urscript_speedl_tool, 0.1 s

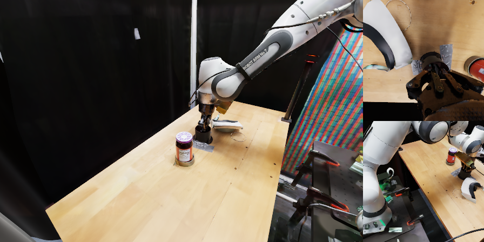R 113 435 614, 0 100 -2, -50 -2 -86, 11. Camera 486, -1 52 86, 100 1 0

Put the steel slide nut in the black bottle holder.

speedl(in_tool([0.001, -0.001, -0.005, -0.05, 0.00, -0.02]), a=5)
rq_move(182)
